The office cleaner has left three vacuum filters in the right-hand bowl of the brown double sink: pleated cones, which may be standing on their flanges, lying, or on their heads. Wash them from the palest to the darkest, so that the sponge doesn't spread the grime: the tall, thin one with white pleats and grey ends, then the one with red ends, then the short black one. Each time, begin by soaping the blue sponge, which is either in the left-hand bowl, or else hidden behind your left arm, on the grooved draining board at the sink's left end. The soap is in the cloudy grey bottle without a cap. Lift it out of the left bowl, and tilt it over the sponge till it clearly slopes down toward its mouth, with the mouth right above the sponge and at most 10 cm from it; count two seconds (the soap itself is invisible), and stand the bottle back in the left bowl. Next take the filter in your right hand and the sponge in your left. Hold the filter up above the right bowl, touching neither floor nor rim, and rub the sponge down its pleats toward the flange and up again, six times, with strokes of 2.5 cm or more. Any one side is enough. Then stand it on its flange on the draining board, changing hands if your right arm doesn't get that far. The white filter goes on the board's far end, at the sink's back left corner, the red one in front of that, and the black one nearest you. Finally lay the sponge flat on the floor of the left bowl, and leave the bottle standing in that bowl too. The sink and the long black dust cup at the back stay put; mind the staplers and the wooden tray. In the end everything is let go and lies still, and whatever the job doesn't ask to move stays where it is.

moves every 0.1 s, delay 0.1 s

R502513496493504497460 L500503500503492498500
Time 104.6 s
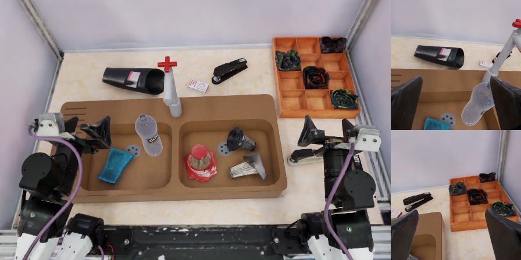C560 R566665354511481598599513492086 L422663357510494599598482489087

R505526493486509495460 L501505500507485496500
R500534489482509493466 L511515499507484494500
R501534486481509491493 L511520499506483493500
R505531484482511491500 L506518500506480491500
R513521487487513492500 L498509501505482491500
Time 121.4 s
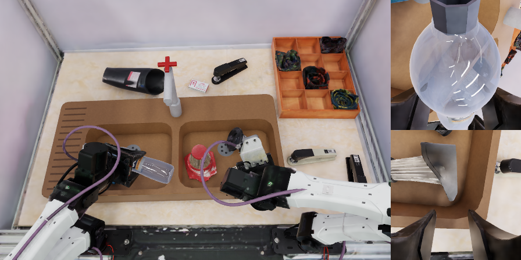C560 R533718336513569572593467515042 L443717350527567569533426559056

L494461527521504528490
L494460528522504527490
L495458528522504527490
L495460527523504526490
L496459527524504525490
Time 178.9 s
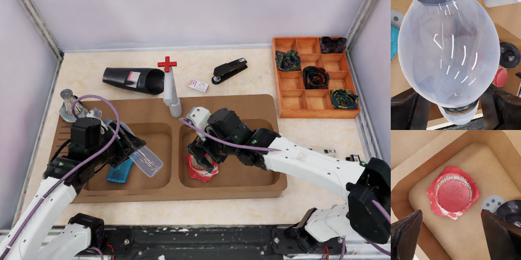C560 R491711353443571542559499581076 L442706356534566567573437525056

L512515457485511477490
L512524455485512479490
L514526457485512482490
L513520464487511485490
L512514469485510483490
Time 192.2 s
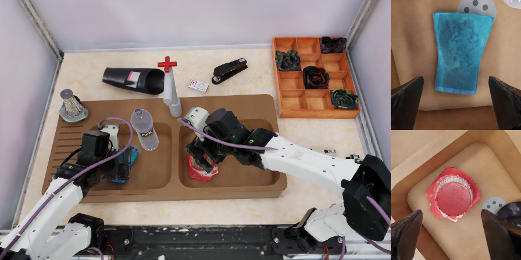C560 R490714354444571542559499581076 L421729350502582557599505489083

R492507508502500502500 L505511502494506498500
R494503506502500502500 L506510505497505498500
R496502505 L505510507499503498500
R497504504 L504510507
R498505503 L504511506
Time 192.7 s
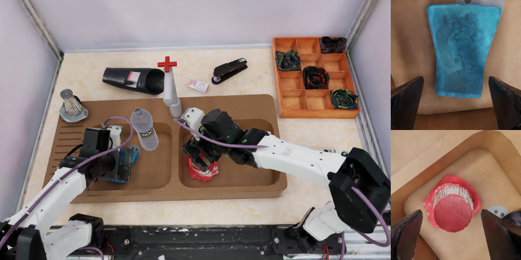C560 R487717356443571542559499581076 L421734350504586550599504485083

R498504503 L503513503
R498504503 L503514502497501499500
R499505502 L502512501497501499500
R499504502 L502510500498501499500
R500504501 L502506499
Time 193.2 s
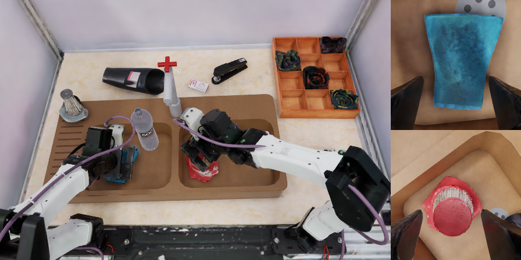C560 R486718356443570542559499581076 L422737352504586550599504485083

R500503501 L502505498
R500503501 L502505497
R500503501 L501505496498501499500
R500503500 L501505495497501499500
R500502500 L501504496498501499500
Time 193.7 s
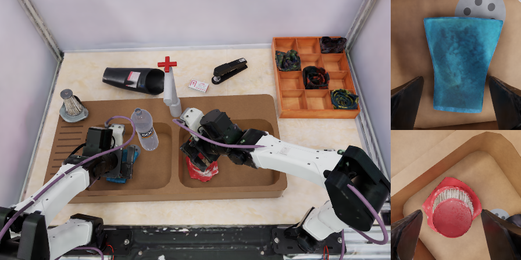C560 R486718356443570543559499581076 L422737353504586551599504485083

L501503497
L501502498
L500502498
L500502498
L500502498
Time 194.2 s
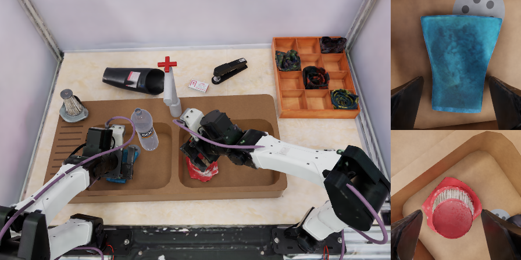C560 R486719356443570543559499581076 L422738352505586550599503484083

L500502498
L500502498
L500502498
L500502498
L500502498
L500501498
R500500500500500500460 L499501498499500500460
R500500500500500500460 L499502498499500500460
R500500500500500500460 L498501498499500500460
R500500500500500500460 L498501498499500501460
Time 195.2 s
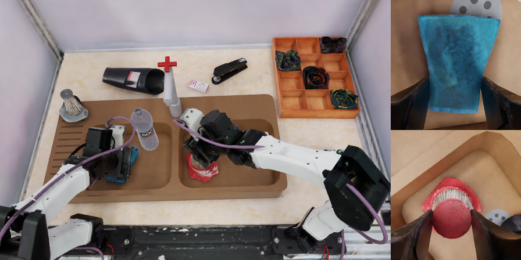C560 R486719357443570543559499581048 L423738352507586550599502484062

R501500500500500500460 L498501498499500501460
R501500500500500500460 L498501498499500501460
R505487497499500497490 L497493491495500501490
R510475495498499494490 L497485484492500501490
R507456498506496494490 L499475482491501499490
R502438502514494496490 L502465485493501497490
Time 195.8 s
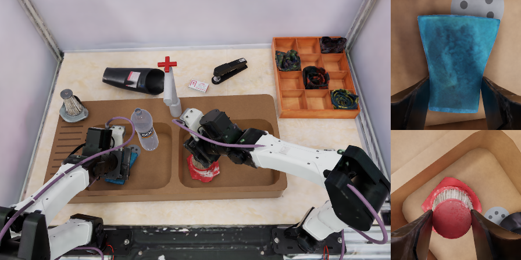C560 R487718356445573541558498581048 L422737350506588547599502483061

R498439504523491499490 L507457491496500493490
R497447502528489500490 L512453498499499489490
R500462499529488498490 L522455497499496486490
R503472499529488496490 L530460493498494484490
R504479498529488495490 L539463490497492483490
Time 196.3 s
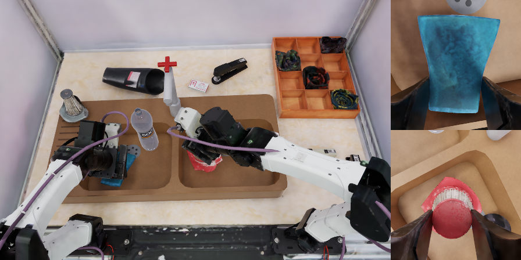C560 R487704355442565549546477586048 L424727345511591539599494485061

R503477499530489496490 L545463489497491482490
R501473500531489497490 L548462490498490481490
R500470501531489499490 L549461491498489481490
R499471504524492501490 L537467496500491485490
R499472503524493501490 L537466496500491485490
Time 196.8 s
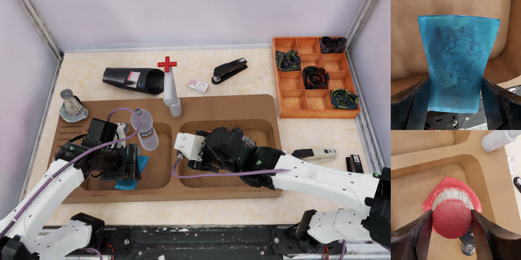C560 R490703351439556555528450582048 L437720339523592533597478492061

R499473501524492500490 L539465496500491484490
R499476500520494501490 L534467498501493486490
R500476499521493501490 L538464498501493484490
R501474500522492501490 L540462497501492483490
R500476500519494502490 L535466498501494486490
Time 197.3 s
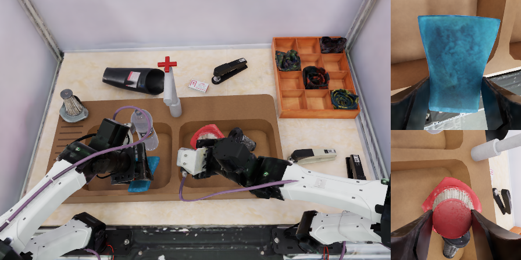C560 R491701350434547559515431571048 L449715335532590530594467500061

R500476498520493501490 L540464497501494484490
R499475498521492502490 L542464499501494482490
R499478498518494502490 L537467500502495484490
R501478497518494502490 L540468502502496483490
R499476498518494502490 L540470505502495483490
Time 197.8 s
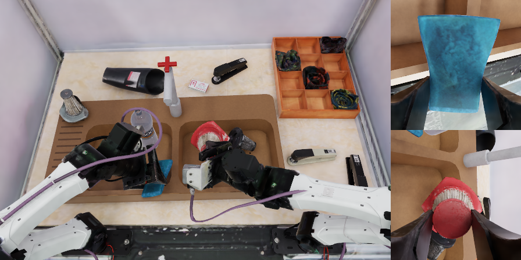C560 R492700348430541559504421561048 L458712331539588527591458504061

R500477498518494503490 L542470504502496483490
R500479500514496503490 L536471506503497484490
R499478500513497504490 L533472507503497485490
R498478500511497504490 L530474507503497486490
R499480499511497504490 L529476505503498487490
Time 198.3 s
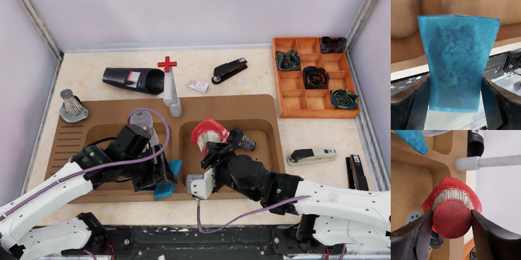C560 R492699347427536559497413549048 L466710330546585526587451509061

R499481499510498504490 L528477505503499488490
R499482499509498505490 L526478505503499488490
R498482499508498505490 L525479504503499489490
R499482500508498505490 L524480503503499489490
R499481500508498505490 L523480503502499489490
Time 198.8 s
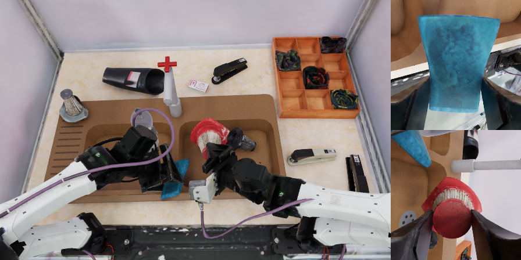C560 R493699346426533558493410543048 L471710329550583525584447510061

R498481500506499505490 L519481504503499490490
R498482500505499506490 L515483505503499491490
R497483500504499506490 L513483504503500492490
R497483500504499506490 L512484503503500493490
R497485500503500506490 L512484503503500493490
